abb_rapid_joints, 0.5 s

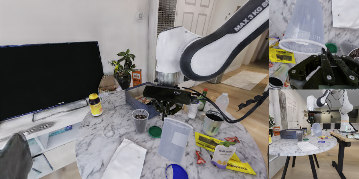R joints 1 15 18 -125 -8 138 95, 521 175 197, -4 -1 -100, 95 32 -4, 6. Camera 334 529 529, 65 -61 -45, -70 -72 -3
MoveAbsJ [0.8,14.9,17.8,-124.9,-7.9,138.2,94.8], vmax, fine, tool0;
g_MoveTo 6.5;

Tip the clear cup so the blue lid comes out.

MoveAbsJ [7.1,16.6,10.8,-122.7,-30.3,131.8,111.4], vmax, fine, tool0;
g_MoveTo 0.3;
